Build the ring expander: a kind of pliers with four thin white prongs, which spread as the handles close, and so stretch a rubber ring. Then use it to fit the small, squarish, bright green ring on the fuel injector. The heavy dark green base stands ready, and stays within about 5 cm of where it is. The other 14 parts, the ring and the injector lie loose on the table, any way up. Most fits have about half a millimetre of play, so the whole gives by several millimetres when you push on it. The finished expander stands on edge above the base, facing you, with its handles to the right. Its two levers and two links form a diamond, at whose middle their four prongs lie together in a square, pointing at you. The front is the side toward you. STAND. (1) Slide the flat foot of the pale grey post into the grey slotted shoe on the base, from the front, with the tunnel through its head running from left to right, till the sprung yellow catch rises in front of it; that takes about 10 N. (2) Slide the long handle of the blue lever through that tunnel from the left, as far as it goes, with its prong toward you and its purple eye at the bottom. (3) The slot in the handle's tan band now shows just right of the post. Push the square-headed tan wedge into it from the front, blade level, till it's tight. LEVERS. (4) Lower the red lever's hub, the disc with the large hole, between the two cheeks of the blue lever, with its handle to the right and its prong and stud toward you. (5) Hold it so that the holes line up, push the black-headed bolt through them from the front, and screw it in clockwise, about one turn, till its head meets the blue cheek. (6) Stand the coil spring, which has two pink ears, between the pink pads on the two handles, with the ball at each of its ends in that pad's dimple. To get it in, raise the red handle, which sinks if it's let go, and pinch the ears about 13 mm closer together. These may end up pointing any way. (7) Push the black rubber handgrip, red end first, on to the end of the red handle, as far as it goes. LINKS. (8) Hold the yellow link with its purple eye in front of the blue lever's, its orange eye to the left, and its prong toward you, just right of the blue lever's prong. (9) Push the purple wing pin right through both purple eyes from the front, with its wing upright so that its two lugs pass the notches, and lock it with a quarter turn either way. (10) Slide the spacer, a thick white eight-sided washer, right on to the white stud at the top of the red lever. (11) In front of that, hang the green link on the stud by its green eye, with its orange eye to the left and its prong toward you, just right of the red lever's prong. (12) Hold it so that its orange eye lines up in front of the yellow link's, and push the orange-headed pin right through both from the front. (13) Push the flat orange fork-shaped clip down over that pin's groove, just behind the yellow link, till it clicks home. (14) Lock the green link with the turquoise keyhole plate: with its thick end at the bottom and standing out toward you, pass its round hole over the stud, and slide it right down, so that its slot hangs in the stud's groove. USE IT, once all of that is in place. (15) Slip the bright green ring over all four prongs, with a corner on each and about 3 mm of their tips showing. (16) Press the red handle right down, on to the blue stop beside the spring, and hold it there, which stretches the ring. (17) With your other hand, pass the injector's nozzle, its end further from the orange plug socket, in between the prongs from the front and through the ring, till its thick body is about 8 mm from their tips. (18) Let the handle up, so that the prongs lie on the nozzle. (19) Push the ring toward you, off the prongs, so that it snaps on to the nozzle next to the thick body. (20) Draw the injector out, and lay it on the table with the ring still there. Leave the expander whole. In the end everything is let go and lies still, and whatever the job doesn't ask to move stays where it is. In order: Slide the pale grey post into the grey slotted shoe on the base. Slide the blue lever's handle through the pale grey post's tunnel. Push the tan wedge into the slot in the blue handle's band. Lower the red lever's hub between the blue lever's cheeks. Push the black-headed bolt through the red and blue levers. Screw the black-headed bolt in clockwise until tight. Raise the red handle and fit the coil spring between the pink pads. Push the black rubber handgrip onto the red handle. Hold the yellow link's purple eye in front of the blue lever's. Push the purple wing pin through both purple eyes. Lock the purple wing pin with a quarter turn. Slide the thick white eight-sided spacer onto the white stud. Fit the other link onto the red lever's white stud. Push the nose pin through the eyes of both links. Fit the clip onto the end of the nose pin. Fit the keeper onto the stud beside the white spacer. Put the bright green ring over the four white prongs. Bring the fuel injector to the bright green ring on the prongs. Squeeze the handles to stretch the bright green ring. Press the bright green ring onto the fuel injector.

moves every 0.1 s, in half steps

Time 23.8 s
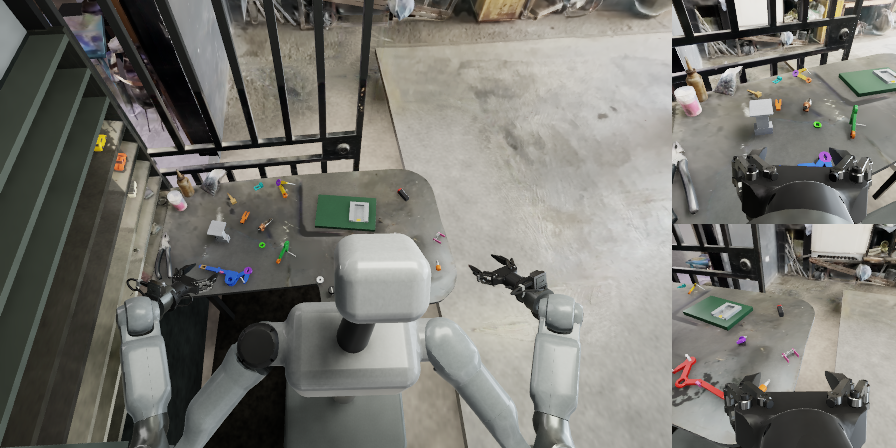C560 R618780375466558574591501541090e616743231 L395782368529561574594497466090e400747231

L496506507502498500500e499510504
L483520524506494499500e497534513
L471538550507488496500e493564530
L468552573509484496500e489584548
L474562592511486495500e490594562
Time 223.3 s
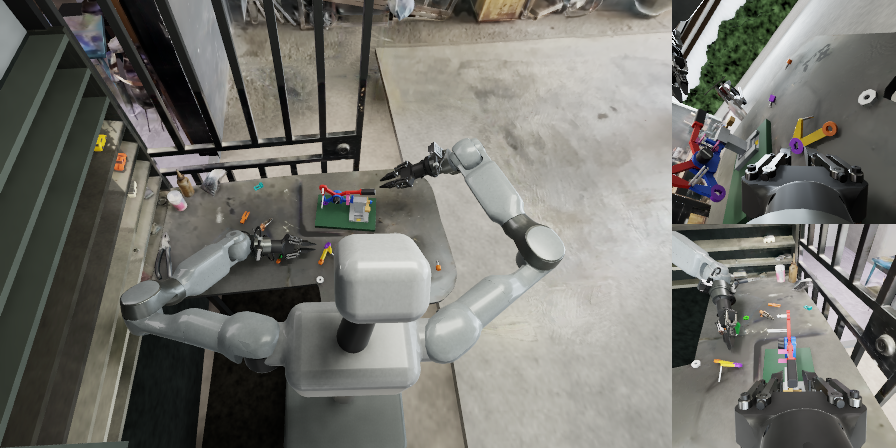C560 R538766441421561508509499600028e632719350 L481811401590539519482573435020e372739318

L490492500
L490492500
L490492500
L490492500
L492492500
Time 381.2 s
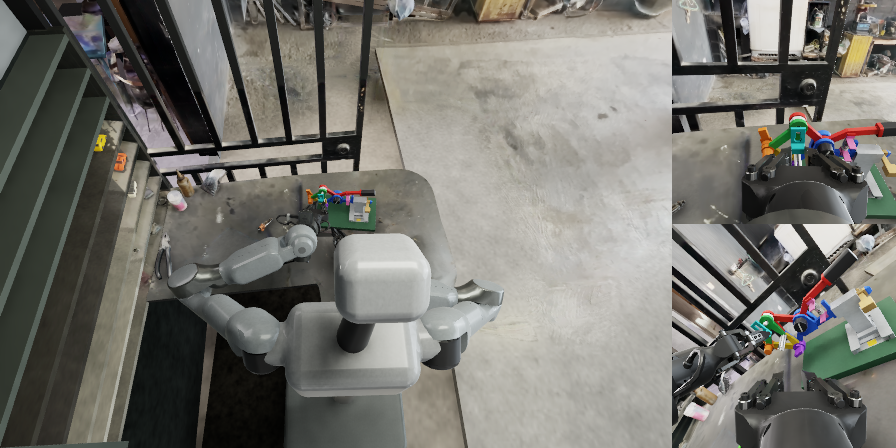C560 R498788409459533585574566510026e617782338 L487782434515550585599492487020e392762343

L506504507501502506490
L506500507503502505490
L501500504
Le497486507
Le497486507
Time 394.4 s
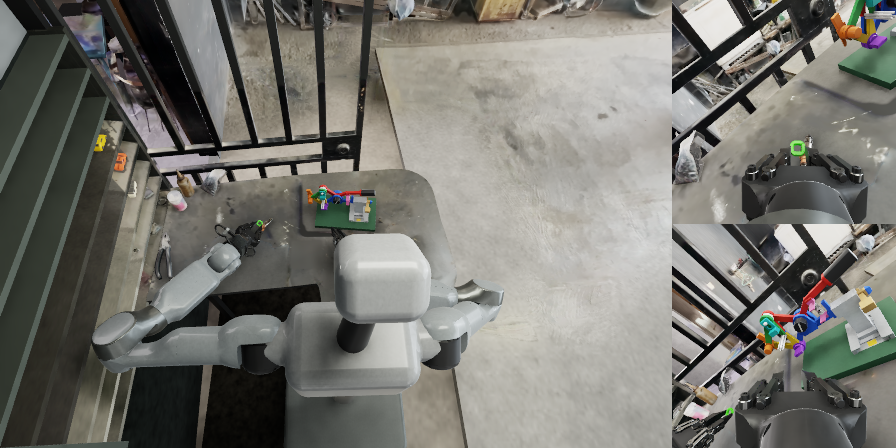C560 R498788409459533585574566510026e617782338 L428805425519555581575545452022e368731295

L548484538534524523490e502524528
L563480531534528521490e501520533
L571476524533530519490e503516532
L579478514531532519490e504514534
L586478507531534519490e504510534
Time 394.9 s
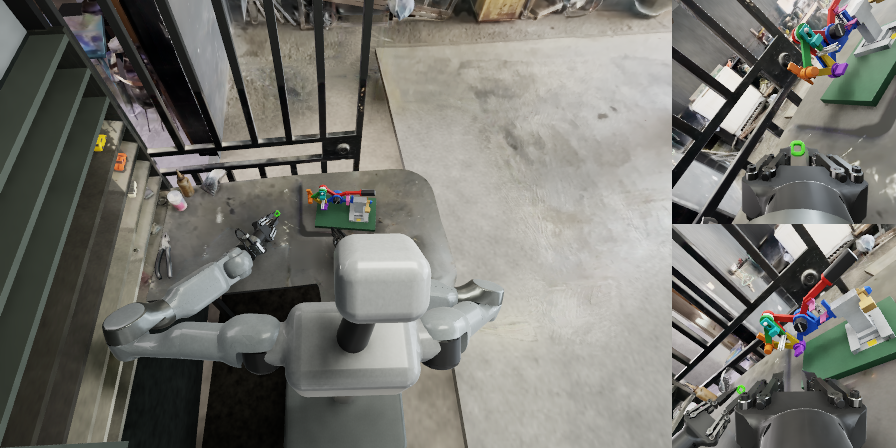C560 R498788409459533585574566510026e617782338 L447799431535533588550573453022e369736303

L589480496529536518490e504508534
L588484488526534516490e504504534
L580488481524532515490e505502532
L575492476521530511490e504502528
L562494477519526510490e504500524
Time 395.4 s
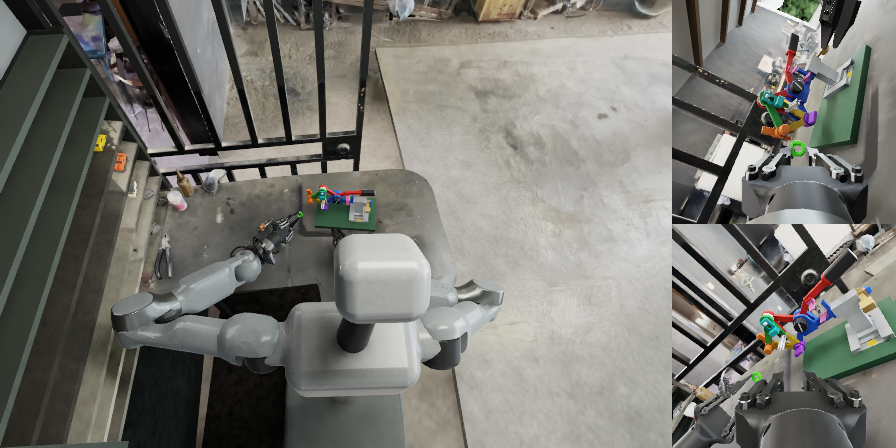C560 R498788409459533585574566510026e617782338 L468795427557519580526588460022e370737310

L550498478514522509490e503498520
L535498484510514506490e503498514
L521500491505508503490e502498510
L509500496e501500504
hold
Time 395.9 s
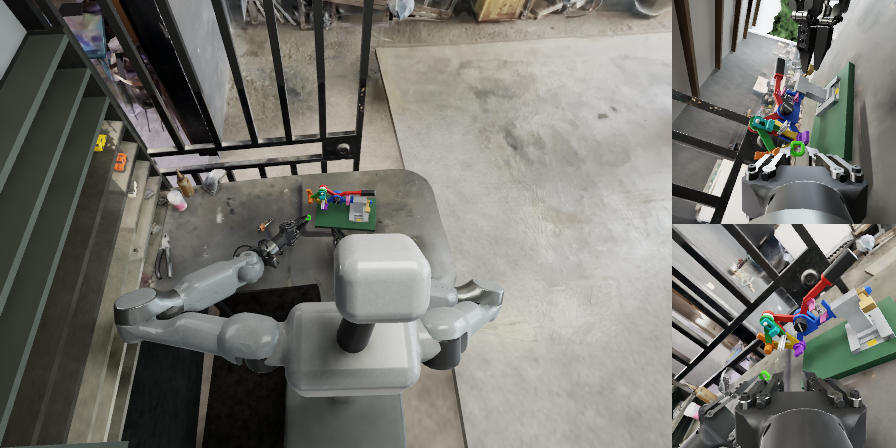C560 R498788409459533585574566510026e617782338 L475794424564517575519591463022e371737313

hold
hold
hold
L504502507507502504490e502504510
L519500520523504511490e510514533
L537498528539506518490e517528556
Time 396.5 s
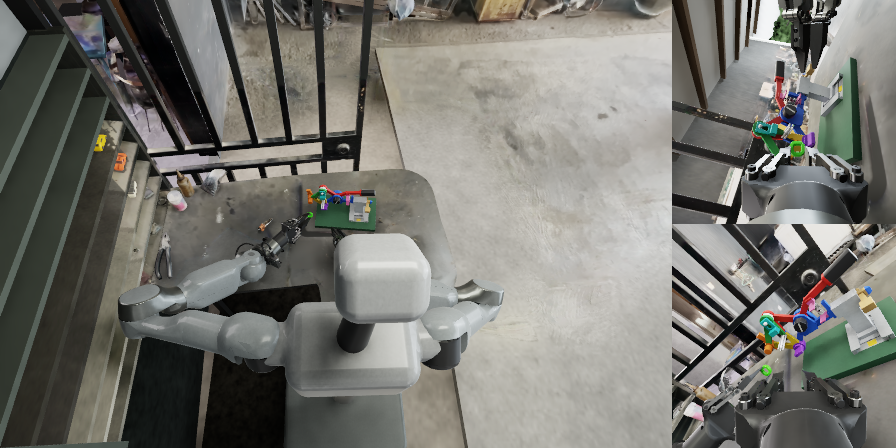C560 R498788409459533585574566510026e617782338 L478793426565511575513596475022e372738317

L556494520545510518490e525534564
L560488509544510514490e526532558
L545492500530508507490e520524541
L518502498511504504490e508510517
L500504502
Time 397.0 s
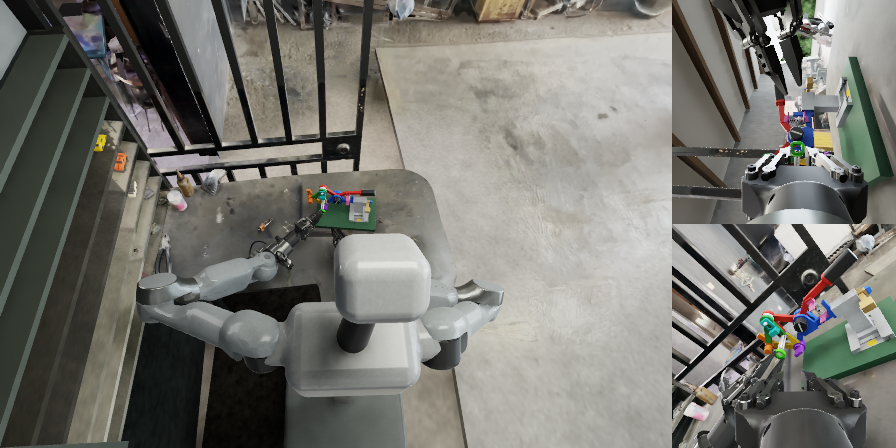C560 R498788409459533585574566510026e617782338 L488790428569496572504600501022e376744327

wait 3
L499500502
L497498505
L497498507
L500498508
L500500510
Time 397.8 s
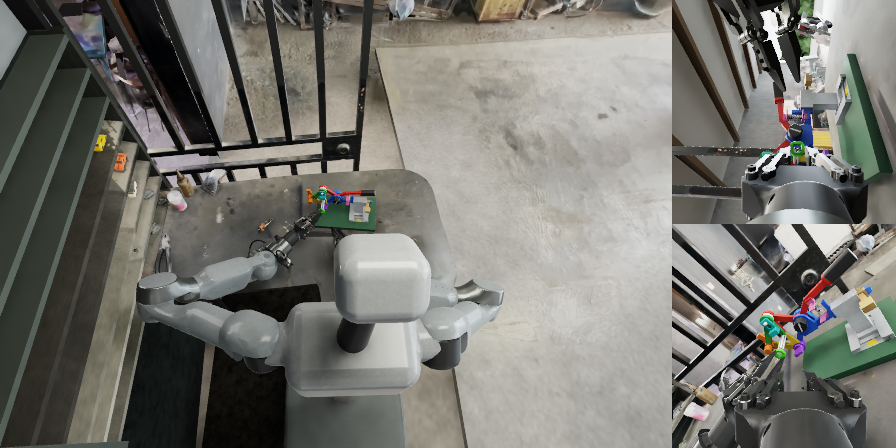C560 R498788409459533585574566510026e617782338 L488791429569497572503600501022e376744328

L503498512
L502498508
L502496508
L500496510
L501496512
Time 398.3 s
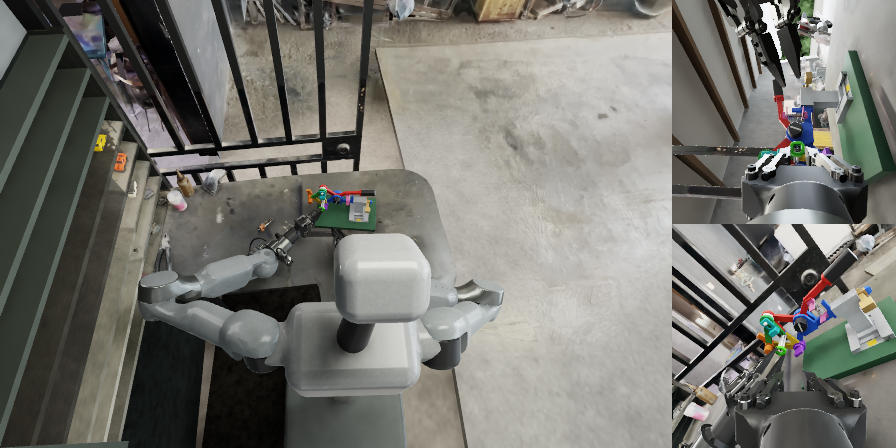C560 R498788409459533585574566510026e617782338 L488791431569497572503600501022e377744329

L500498510
L500498510
L500498510
L501498506
hold
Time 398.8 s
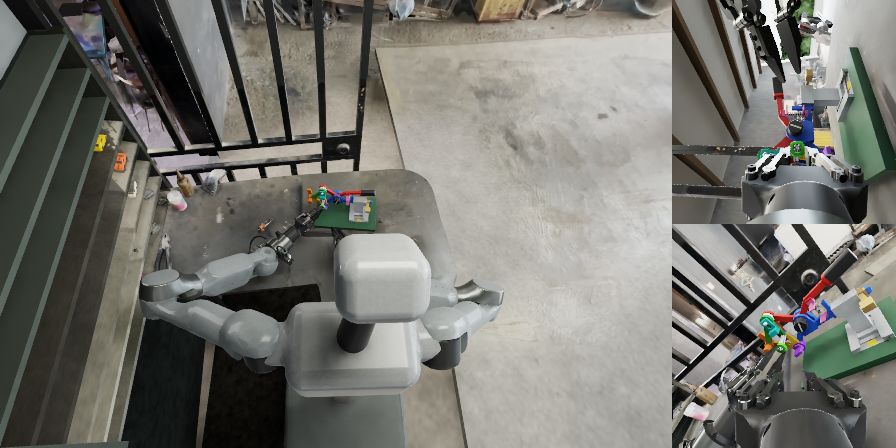C560 R498788409459533585574566510026e617782338 L488791433569497572503600501022e377745330

hold
hold
L500498502498500500514
L500498500498500500510
L491496490500500500507
L483500481
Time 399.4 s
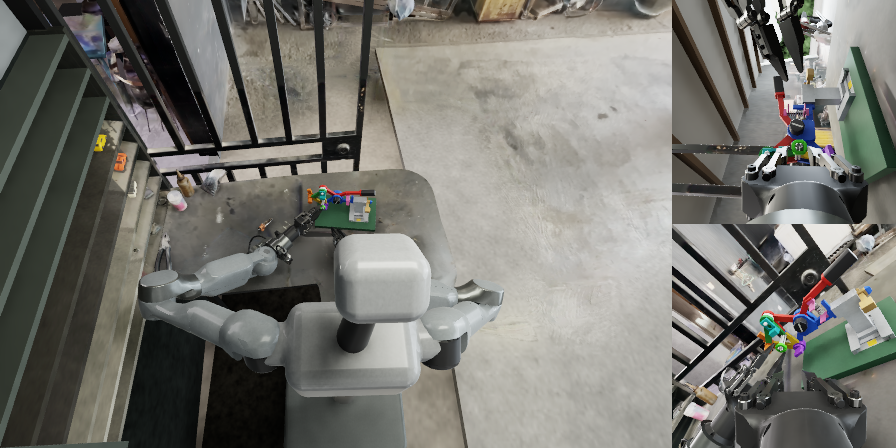C560 R498788409459533585574566510026e617782338 L487790432569497572503600501031e377744329

L480502476
L484504477
L484500477
L484496477
L482494475
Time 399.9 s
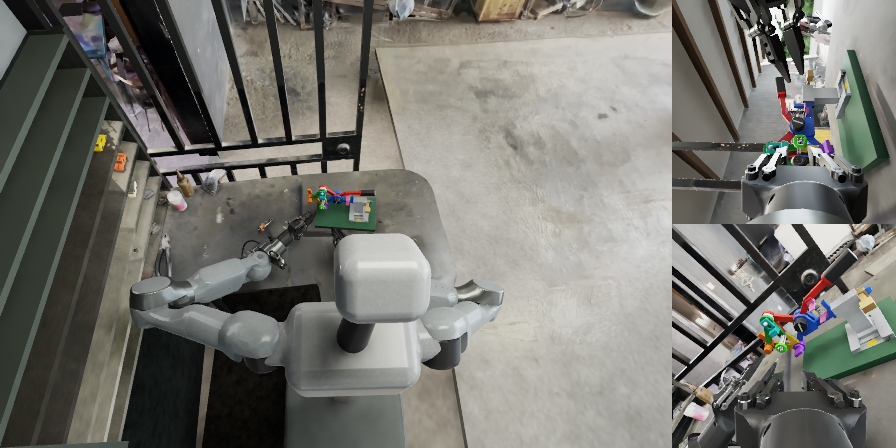C560 R498788409459533585574566510026e617782338 L482789427569497572503600501031e374741322

L484494477
L488466482
L491438486
L496404491
L501390494
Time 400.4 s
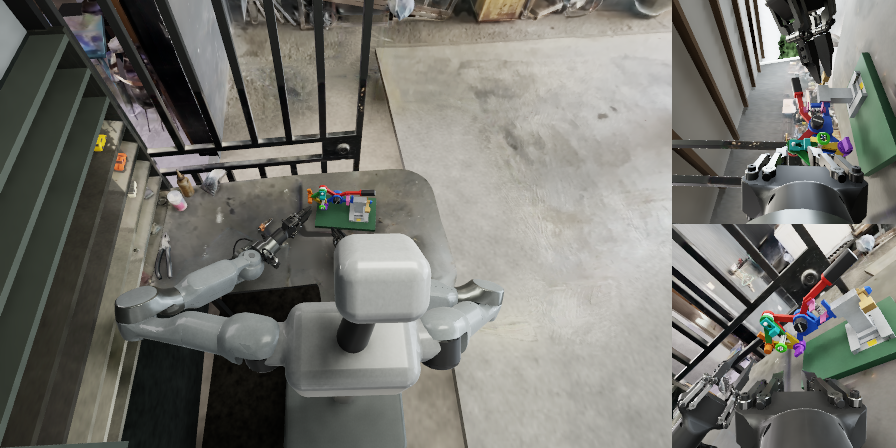C560 R498788409459533585574566510026e617782338 L478776424569499573502600500031e371736313

L505380495
L505382495
L505392495
L503402495
L503446497
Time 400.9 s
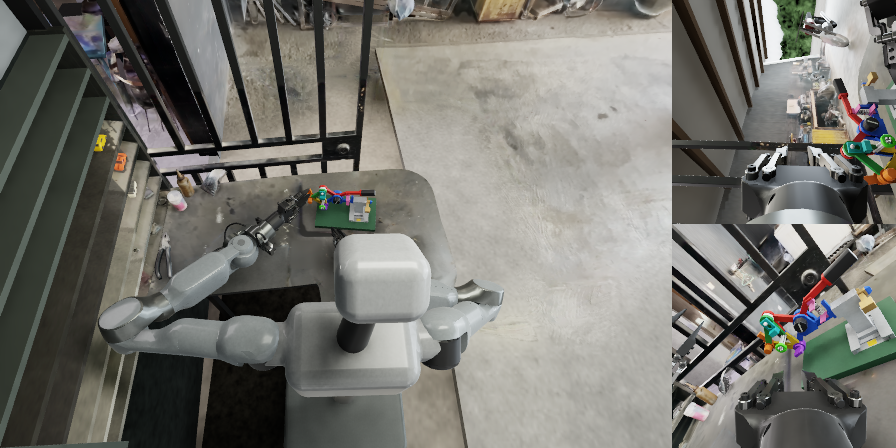C560 R498788409459533585574566510026e617782338 L479751424569498572503600501031e369731305

L503480497
L501502498
L501502498
L501502498
L501502498
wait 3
L495504503498498500500e500500500
L481514515493494497500e500500500
L460528532485486495500e500502500
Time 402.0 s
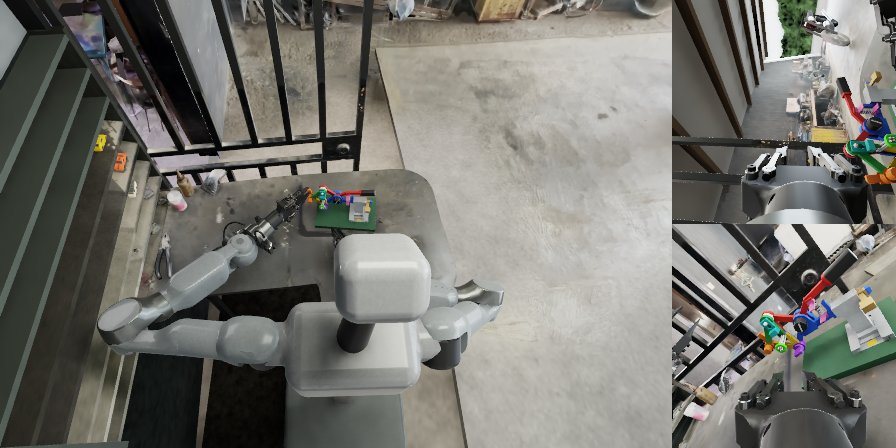C560 R498788409459533585574566510026e617782338 L477751425567500574504600497031e369731304

L437546548476478495500e500502498
L420558554470474493500e500502498
L406572555463470490500e499502496
L394584549458468487500e499502496
L390594540455466484500e499502496
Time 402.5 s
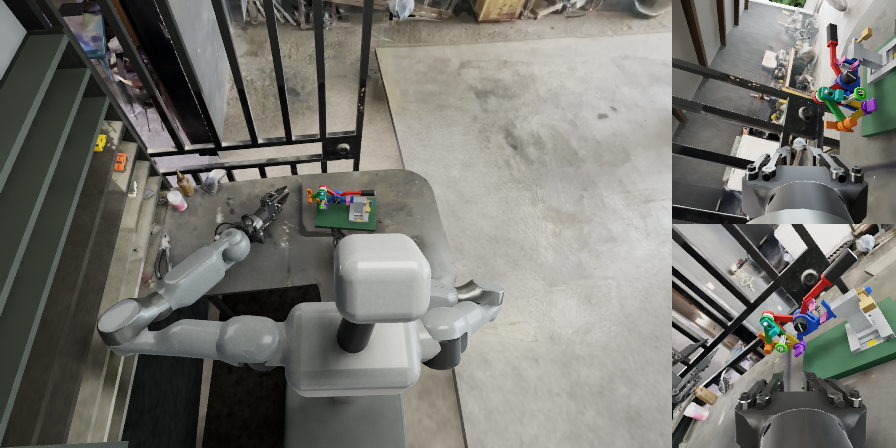C560 R498788409459533585574566510026e617782338 L455770437548521585519592466031e369731303

L388602528451466483500e499502496
L394606512448466479500e499502496
L401602499447466475500e499502494
L416596483449470473500e499502494
L428586474450472471500e499502494
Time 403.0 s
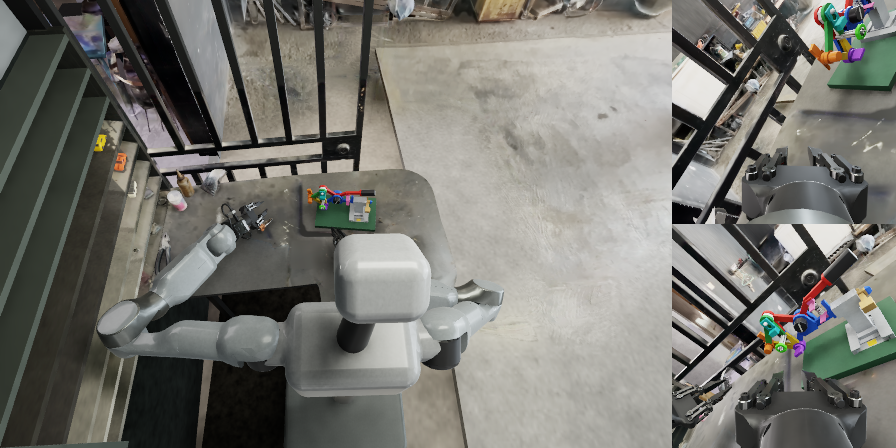C560 R498788409459533585574566510026e617782338 L434794437534551579548563439031e369732302

L445576466451474468500e499502496
L461562464455476467500e499500496
L471546464462480468500e499500496
L480534466466482471500e499500496
L485524473471484474500e500502498
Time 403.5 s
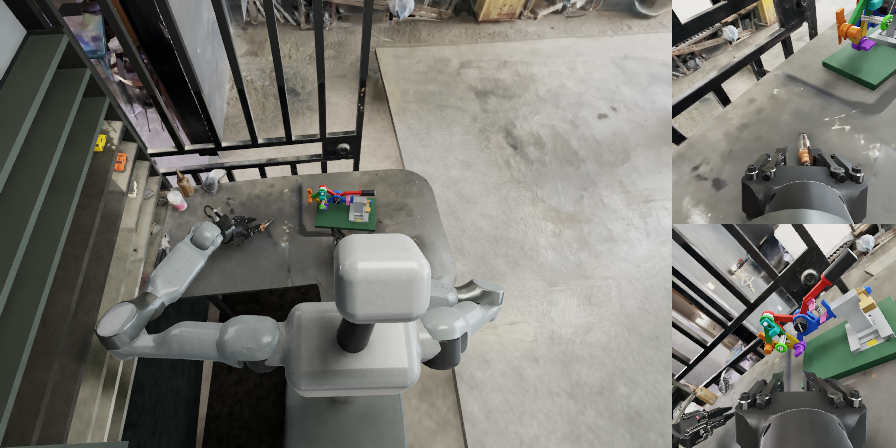C560 R498788409459533585574566510026e617782338 L426809426539569561574515435031e369732301

L495514479478490476500e500502498
L494508485484492483500e500500498
L494506491490494492500e500500498
L496502499e500500500
hold
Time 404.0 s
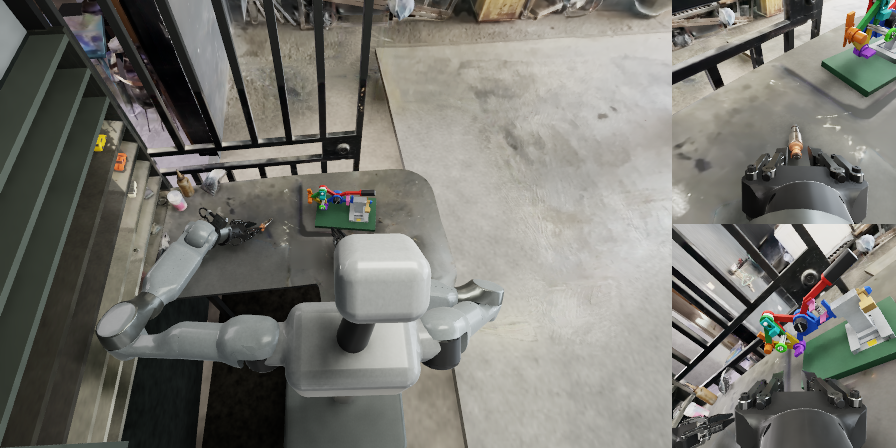C560 R498788409459533585574566510026e618782338 L426810423544571555578500437031e369732301

hold
hold
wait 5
R505500497500492500500 L506508507502500500507
R509498494500484498500 L511516512504498499507
R524498498499486496500 L513524513502498500505
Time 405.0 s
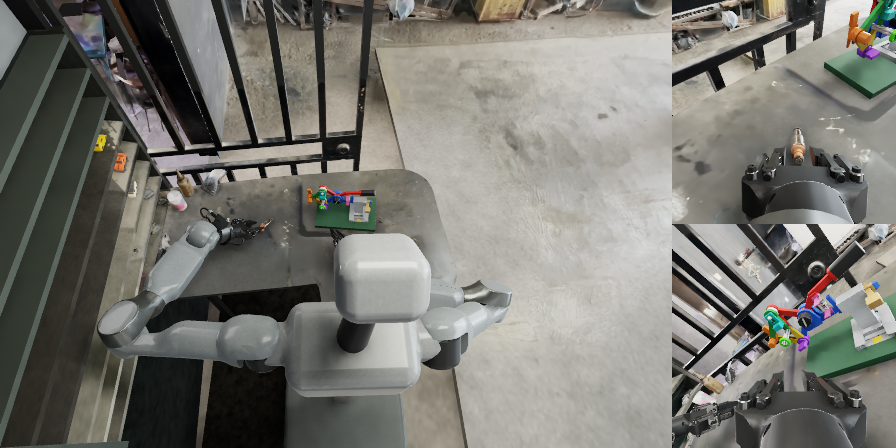C560 R497788408452534581573567515026e623778336 L427812425544569557579501438037e369733303

R521496501501490498500 L510520508
R522496499501486498500 L509518512502500500500
R523498493500480498500 L508520515
R533496499501480498500 L511526514502498500500
R527498502501490498500 L506516509
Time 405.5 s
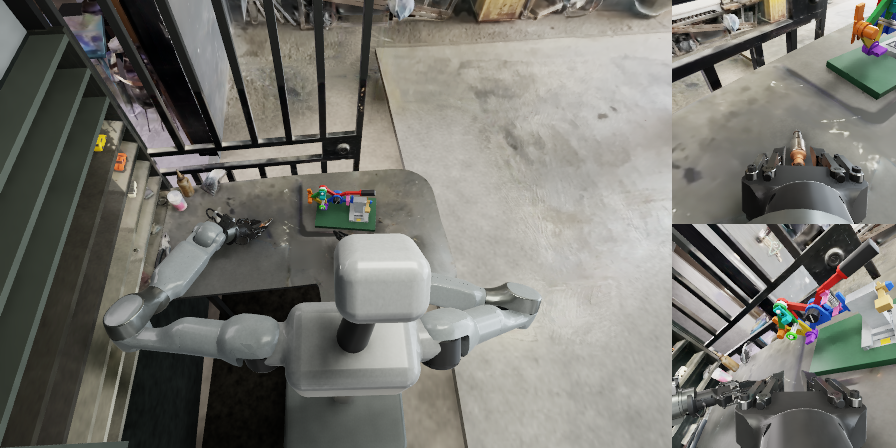C560 R500787405439534572569567527026e635765328 L430816428544568558579502439037e369734307

R530500503501488498500 L505514505
R523498493502476500500 L504512509
R532502507501488498500 L505510505
R526506513 L500506500
R507502504 L498502500500500502463
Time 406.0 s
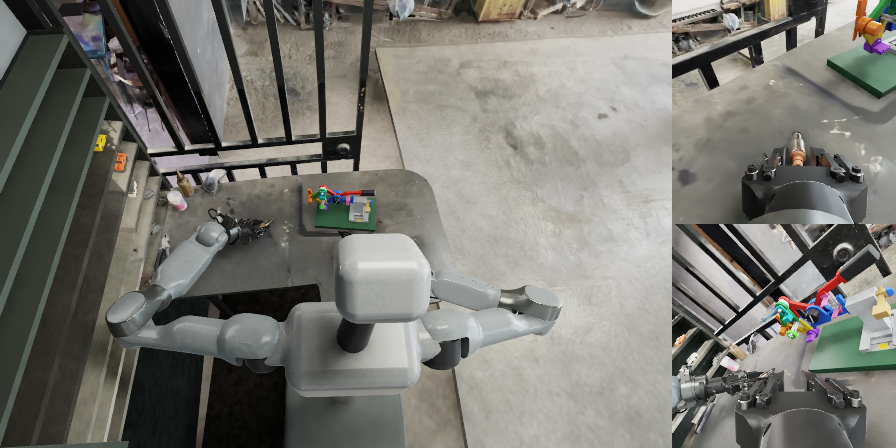C560 R504787404432533565566567535026e642755322 L431818429544568559579502439031e370735309

L498502500500500502463
L500502500500500500475
L500502500500500500478
L500502500500500500477
L500500500500500500477
L500488498
L500476498
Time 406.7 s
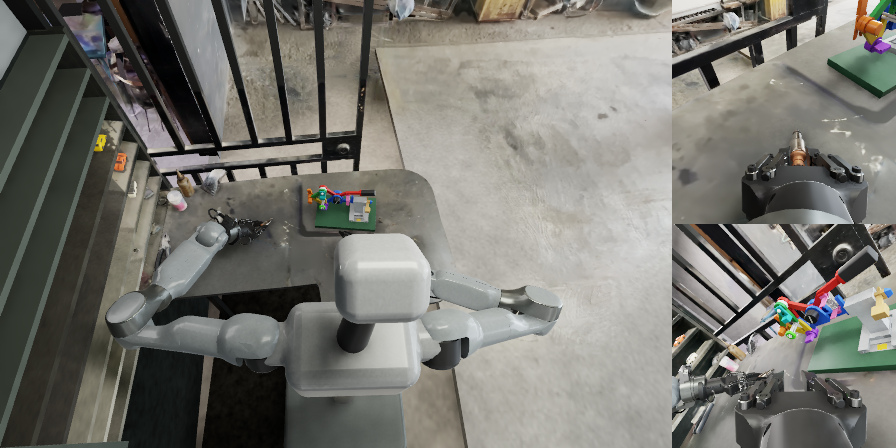C560 R504787405432533565566567535026e642755322 L431818429543569558579502439024e370735308

L500468500
L503460505
L503460503
L503472503
L502472501
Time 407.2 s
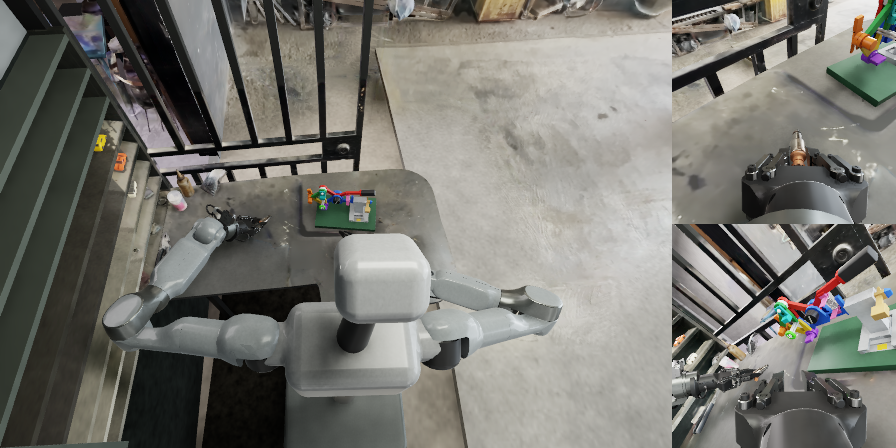C560 R504787405432533565566567535026e642755322 L431812429543569558579502439024e369734307

L502470500
L501464504
L501466504
L502470501
L502472501
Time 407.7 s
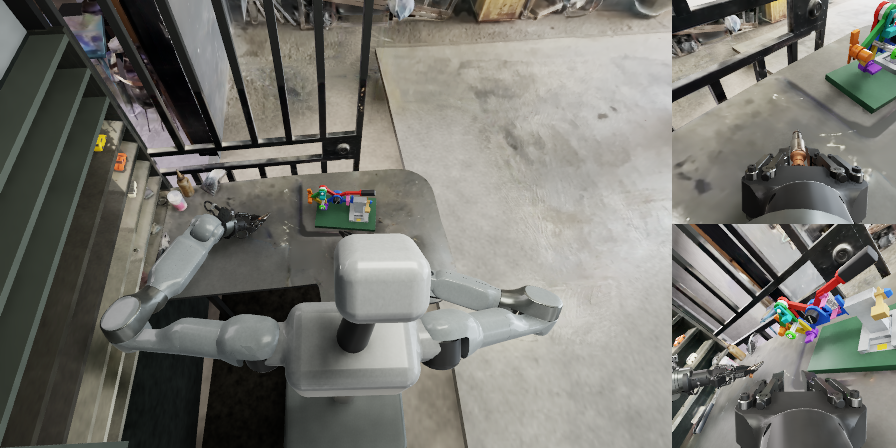C560 R504787405432533565566567535026e642755322 L431806429543569558579502439024e369733306

L502474501
L502474501
L502476501
L502478501
L500484502
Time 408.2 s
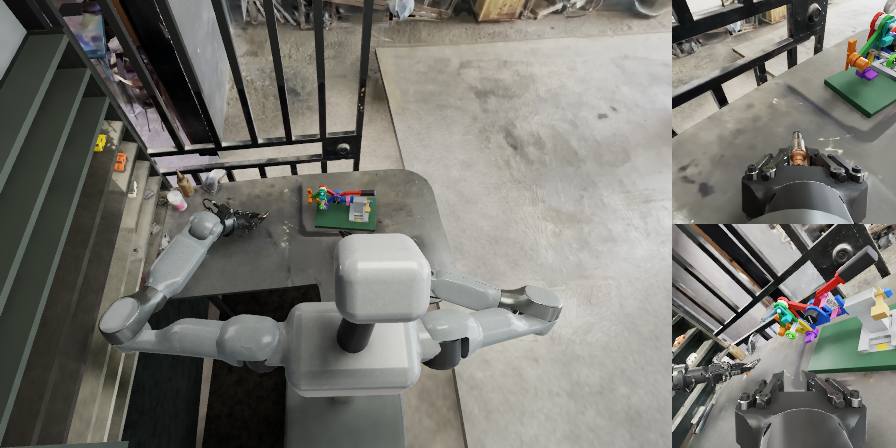C560 R504787405432533565566567535026e642755322 L431802429543569558579502439024e369733305

L500484502
L500484500
L500482502
L502482501
L502482501
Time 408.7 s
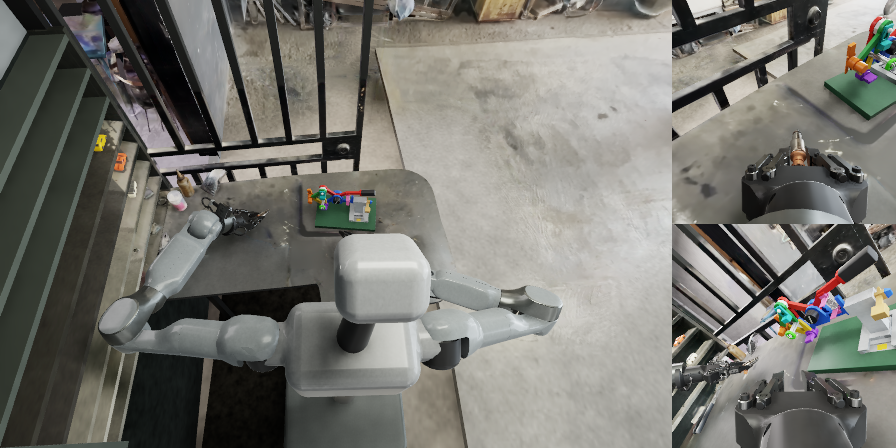C560 R504787405432533565566567535026e642755322 L431800429543569558579502439024e369732305

L502482501
L502482500
L502480500
L502482501
L500482502e500488500
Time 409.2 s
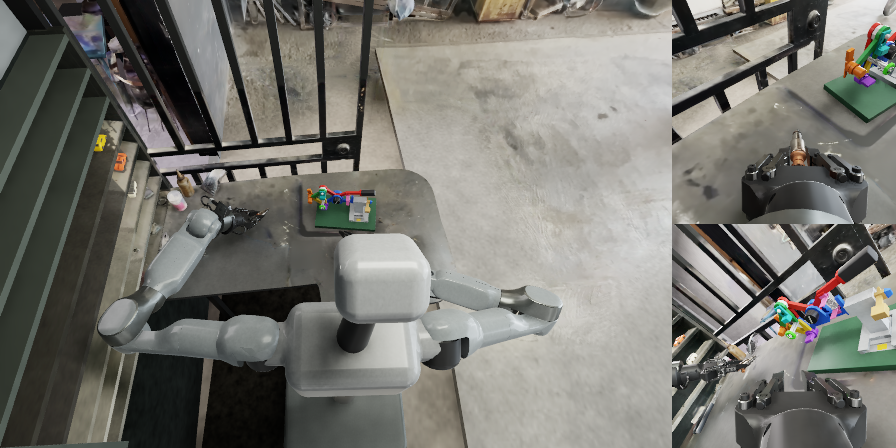C560 R504787405432533565566567535026e642755322 L431798429543569558579502439024e369732304

L502482501e500488500
L500486500
L502492500
L502494500
L502494500
L502494500
L502494500
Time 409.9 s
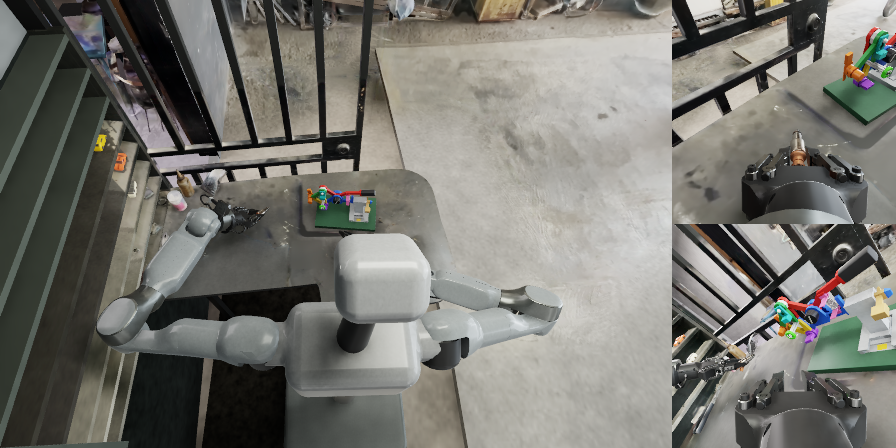C560 R504787405432533565566567535026e642755322 L431796429543569558579502439024e369731304

L500496500
hold
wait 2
L510498500500502498490e500500502
L540498497502504489490e501502506
L580496492503508479490e502504510
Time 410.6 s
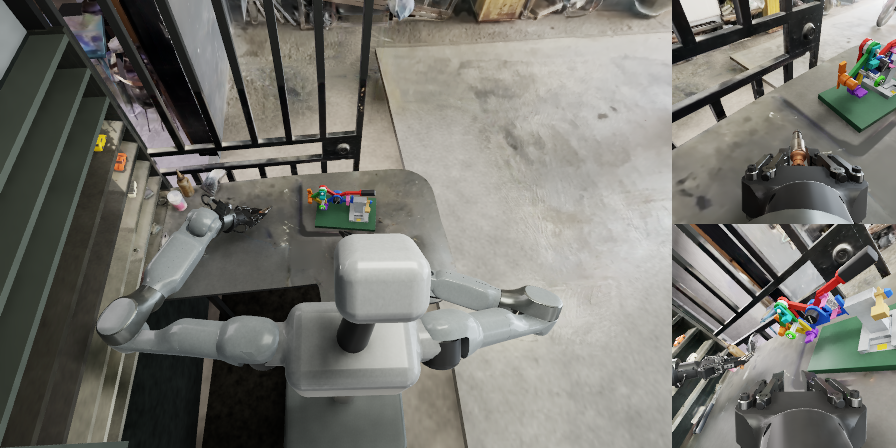C560 R504787405432533565566567535026e642755322 L436794429549565559578498437024e369731305

L614496479501510469490e501508514
L637488472501508459490e502510518
L647478468501506451490e503512520
L648474463497502445490e505516523
L633468465490494441490e505518523
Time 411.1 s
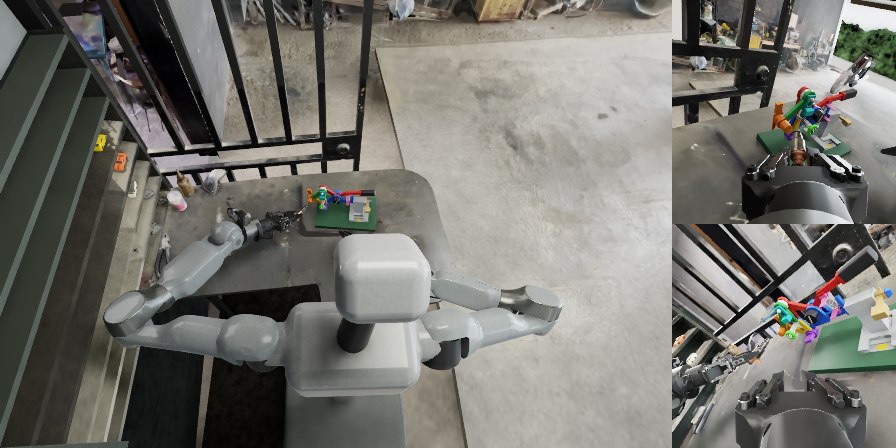C560 R504787405432533565566567535026e642755322 L471786423573536558568466436024e370734309

L617466464486488440490e505520523
L594472472480480441490e507522521
L571484477475476444490e507524521
L549500480470472450490e507526519
L529518483467470456490e508526517
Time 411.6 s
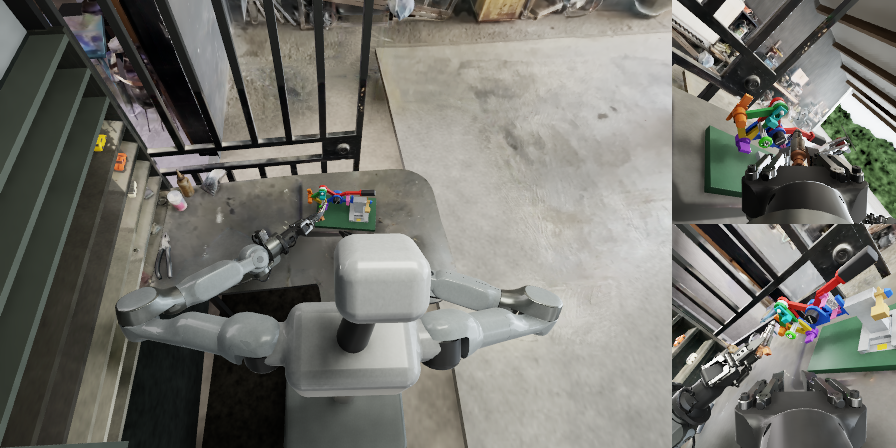C560 R504787405432533565566567535026e642755322 L489780420569510572551423462024e371739314

L518532481465472463490e508524515
L510542481466474471490e507522513
L504542483470478478490e506520509
L504538481476484485490e504514507
L503522487486492491490e503508505
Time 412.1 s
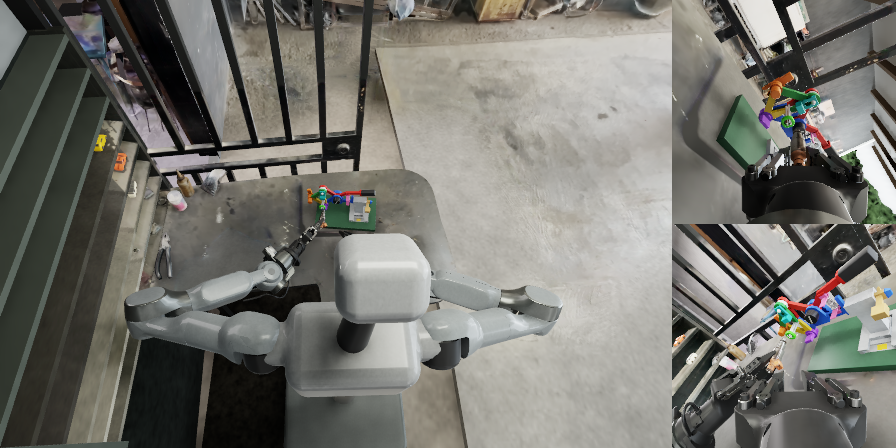C560 R504787405432533565566567535026e642755322 L489788417555516582538408493024e373744317

L506510492495498497490e502504501
L503506497
L505502497
L503502497
L503500497
L503502497
hold
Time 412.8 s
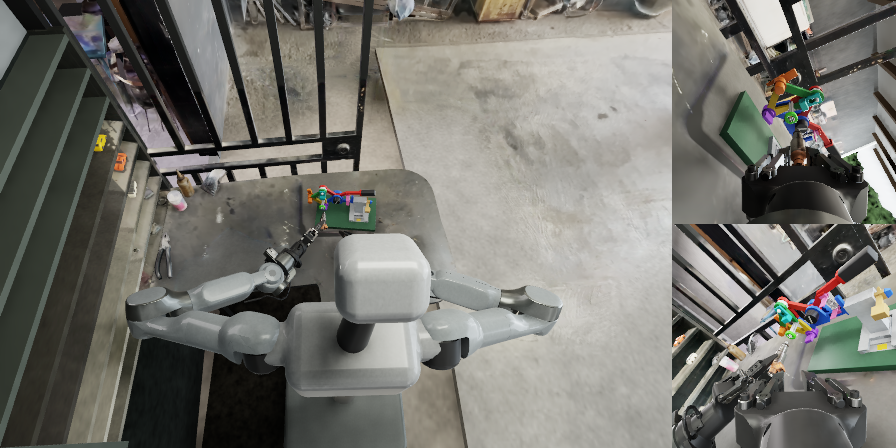C560 R504787405432533565566567535026e642755322 L489789417555517582537407495024e373744317

hold
hold
hold
R503498505506496488474
R507494511511492477474
R508484519516488474484
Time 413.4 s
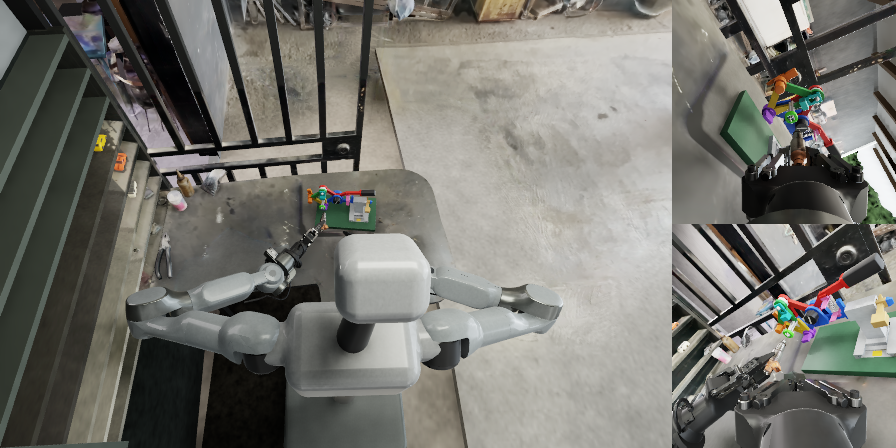C560 R505787406433538564571557541000e642754323 L490789417555517582537407495024e373744317

R509480521518486471500
R512480524517486469500
R510478524517486469500
R510478524517484469500
R509478522517482469500
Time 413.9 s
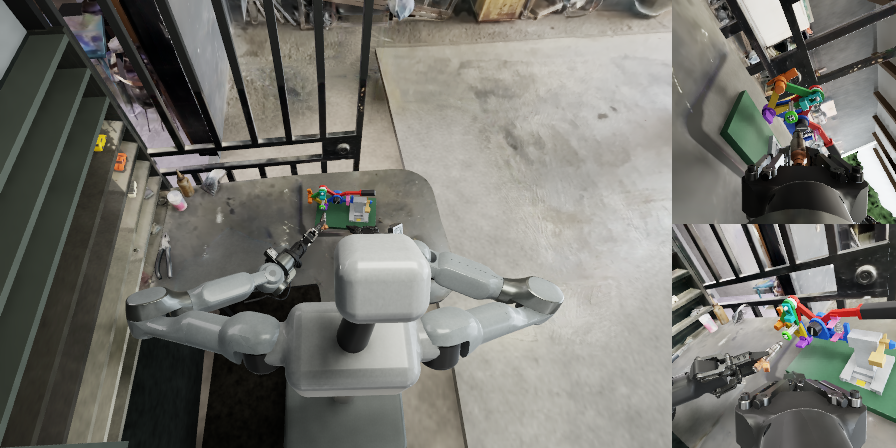C560 R508785410437549560577528558000e641751328 L490789417555517582537407495024e373744317

R510476524518482471500
R507476523518482471500
R507478523516482472500
R505478521516480472500e495462532
R507480523516478472500e498444533
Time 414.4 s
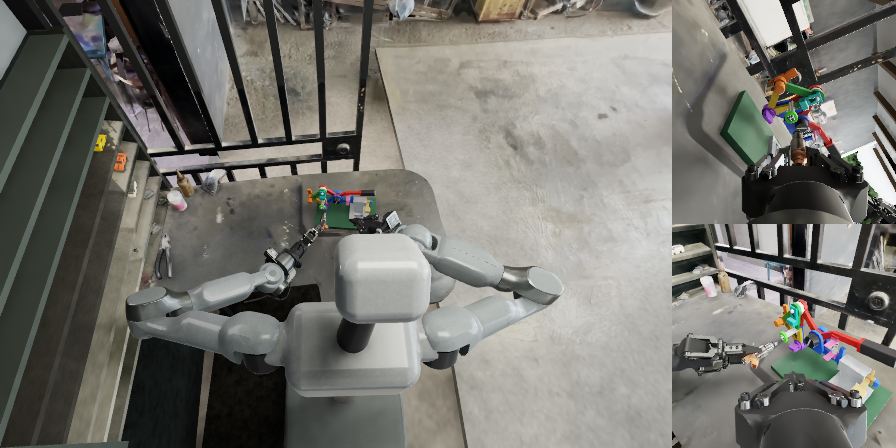C560 R511782414440557556570502572000e639746334 L490789417555517582537407495024e373744317

R512480524515478470500
R514478525515478470500
R515476527515478470500
R517476529515478470500
R514478525515476470500
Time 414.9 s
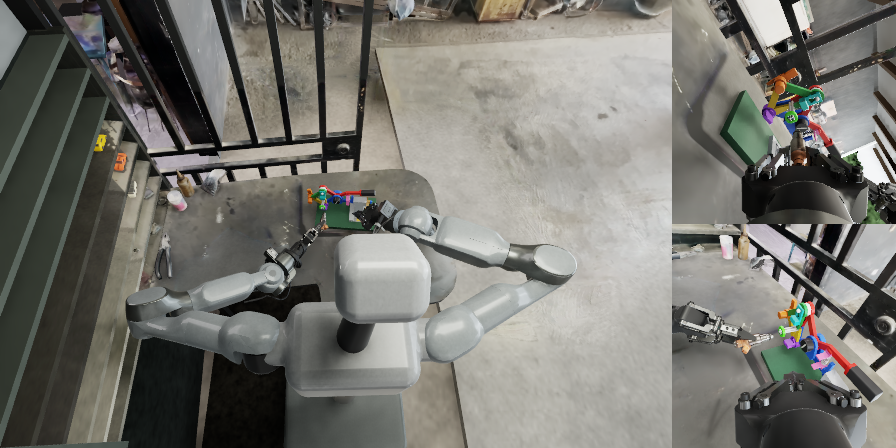C560 R514778419446567550547475585000e638720341 L490789417555517582537407495024e373744317

R512480526514474472500
R512480526514474472500
R514484525512474473500e476426512
R511484522512474473500e472424511
R514484525512474473500
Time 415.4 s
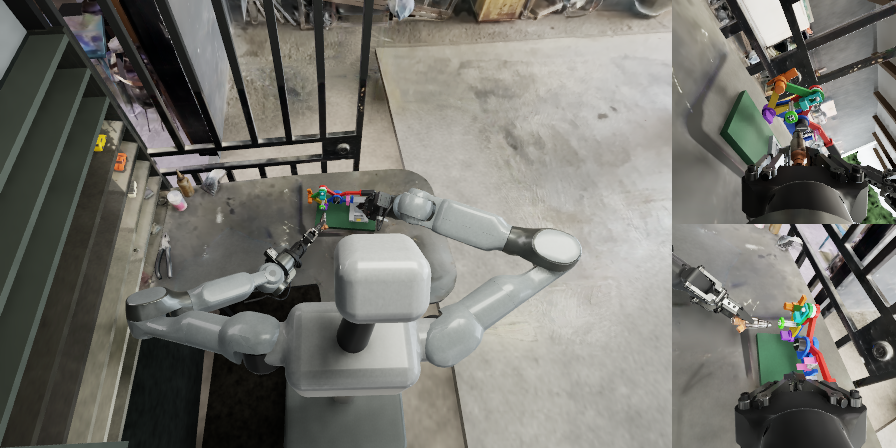C560 R517775424452575545517458589000e632702344 L490789417555517582537407495024e373744317

R511486522510472473500
R512488524510472473500e463428507
R509488522508470473500e458424506
R514488523510470473500
R514488525509470475500
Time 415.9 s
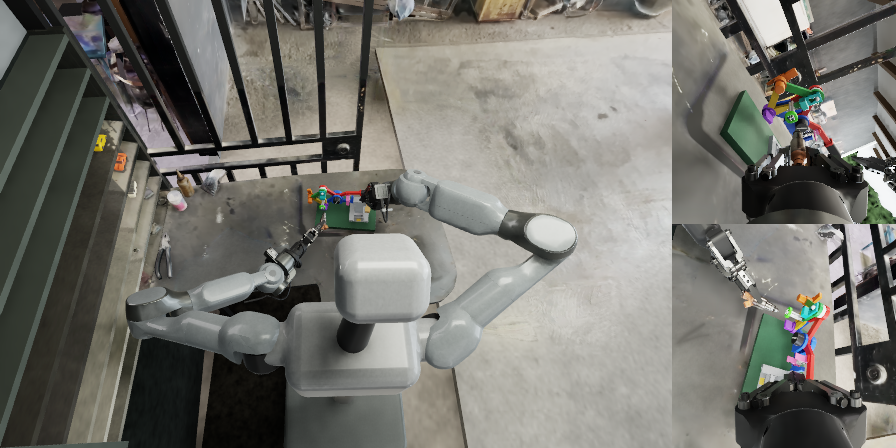C560 R520772428458582538482451585000e624688346 L490789417555517582537407495024e373744317

R513492522507470476500
R514490525507470476500e462458511
R511492522507468476500e460462512
R514494525507468476500
R514496523505468478500
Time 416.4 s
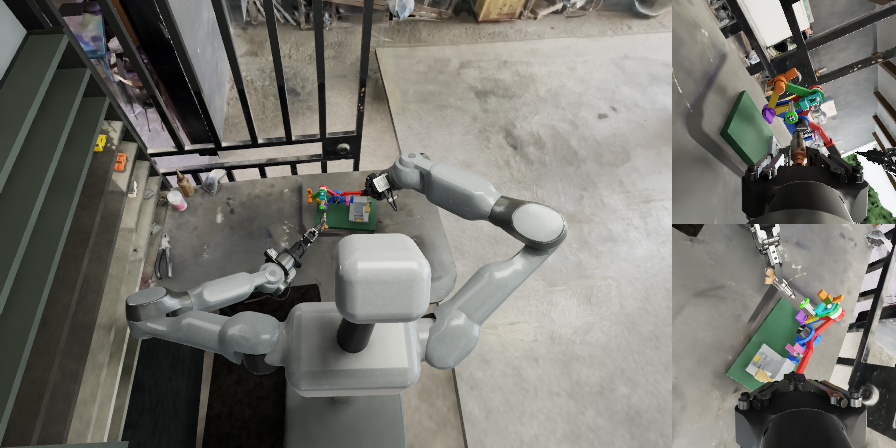C560 R524770433465588531448454572000e616680349 L490789417555517582537407495024e373744317

R514496523503468479500
R513500522503468479500
R512504524503468479500
R511508522501466479500
R511510520500468482500
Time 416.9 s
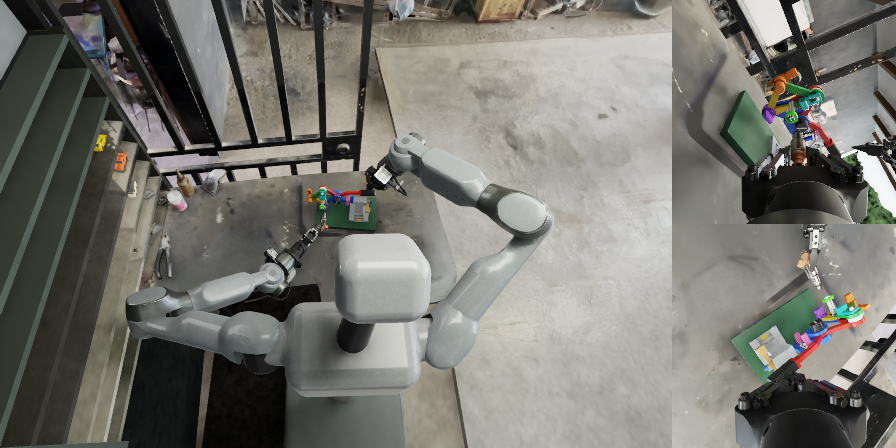C560 R527770438473593524422465551000e608678353 L490789417555517582537407495024e373744317

R507510513500482490500
R504510509500486492500
R503512505500482490500
R503512505500482490500
R503512505498484492500
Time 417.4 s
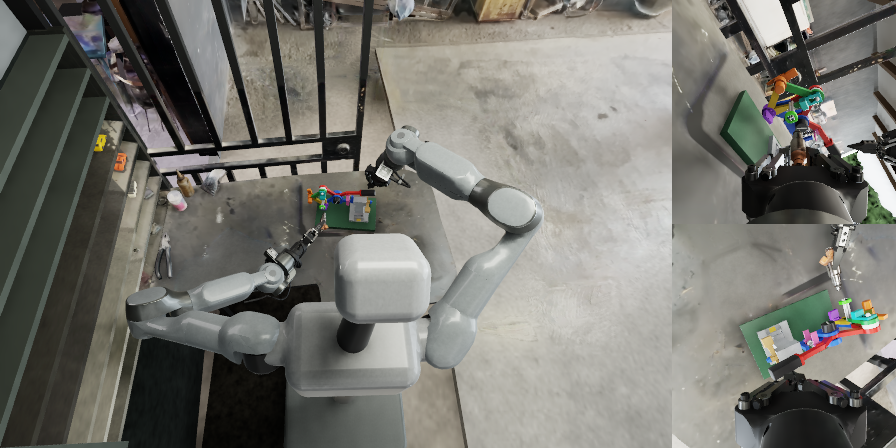C560 R529772440477595520412471538000e604678357 L490789417555517582537407495024e373744317

R501508504499490496500
R501510504501490496500
R500510502501486494500
R500510502499488494500
R498506500499494496500
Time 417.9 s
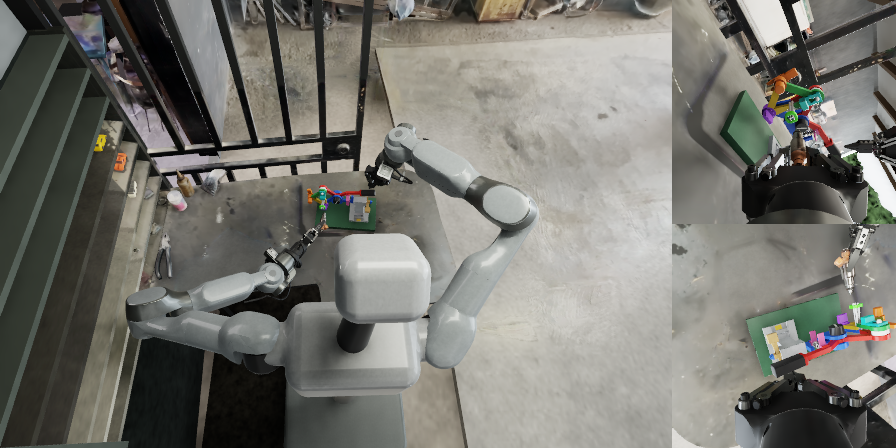C560 R529774441480596518408475530000e602679359 L490789417555517582537407495024e373744317

R498504500
hold
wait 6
R500506500
R502514500
R501520498
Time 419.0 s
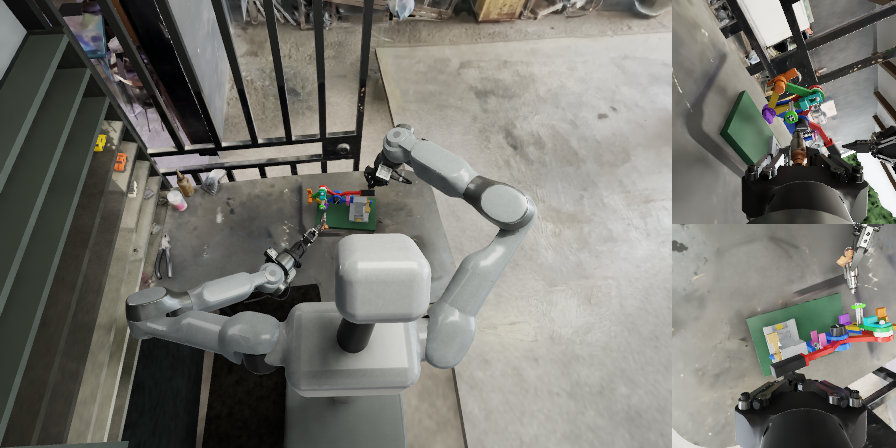C560 R529775442480596518407476529000e602679359 L490789417555517582537407495024e373744317

R503522497
R505516497
R506516499
R508518498
R509524496
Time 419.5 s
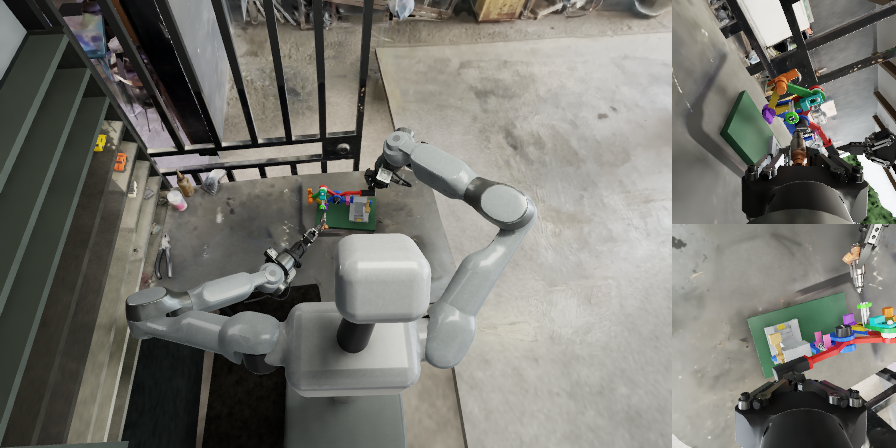C560 R530779442480596519407475529000e602681360 L490789417555517582537407495024e373744317

R511526495
R511526495
R509522494e510518506
R509524494e510518506
R507526494
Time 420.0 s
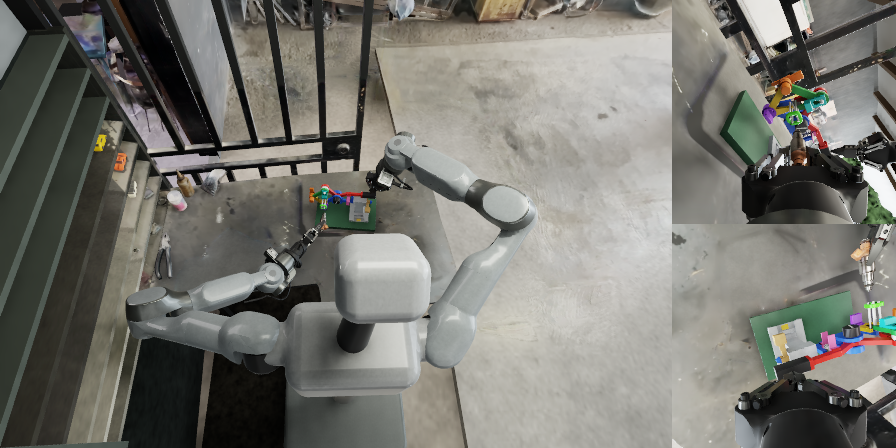C560 R531783442480596519407475529000e604683361 L490789417555517582537407495024e373744317

R506526492496500499500
R506524492
R507522494
R507522494
R507520494
